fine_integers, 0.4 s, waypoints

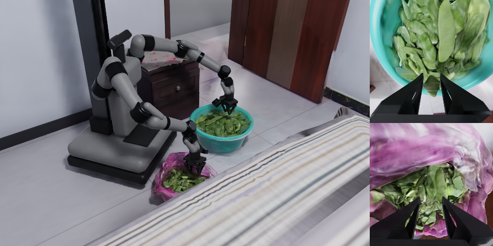R 441 -149 138, 8 -19 -98, 97 -20 12, 48. L 491 332 236, 0 0 -100, -77 64 0, 36. Camera 827 -1398 1346, -27 78 -56, 94 33 0
44052,-14894,13806,22904,18455,-873,4783,49112,33187,23607,-13282,28445,-26,3629

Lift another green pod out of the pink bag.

44052,-14894,13806,22904,18455,-873,4760,48978,33427,23426,-13247,28523,25,3369
